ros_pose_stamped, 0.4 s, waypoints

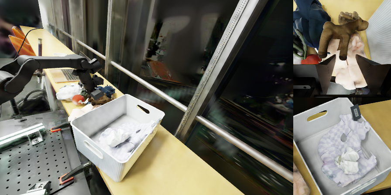R 480 238 124, 34 8 -94, 21 -98 0, 53. Camera 292 -401 545, 61 63 -48, 78 -58 22
pose: {position: {x: 0.4797, y: 0.2382, z: 0.1238}, orientation: {x: -0.979, y: -0.104, z: -0.176, w: 0.020}}
gripper: {position: 0.0527}

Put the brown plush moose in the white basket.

pose: {position: {x: 0.4959, y: 0.2406, z: 0.0793}, orientation: {x: -0.980, y: -0.105, z: -0.167, w: 0.016}}
